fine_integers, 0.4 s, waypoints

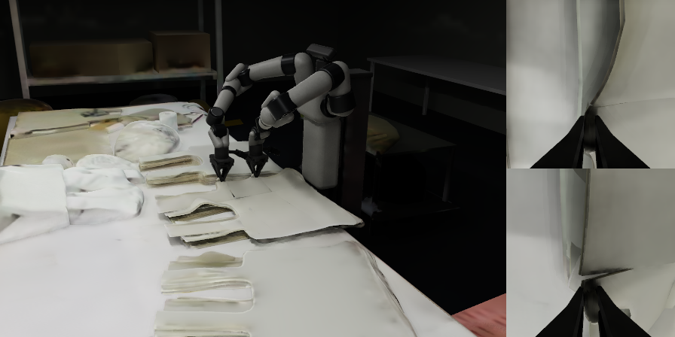R 377 -85 78, 3 1 -100, -15 99 0, 11. L 218 -117 62, 0 1 -100, -17 98 1, 8. Camera 937 1751 820, -33 -88 -34, -94 35 0
37733,-8499,7785,-2323,31071,89,1094,21760,-11665,6179,2756,-31261,-139,848

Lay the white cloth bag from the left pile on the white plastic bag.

36366,-9199,6567,-2288,31220,-71,0,20713,-12095,5865,2642,-31283,124,0
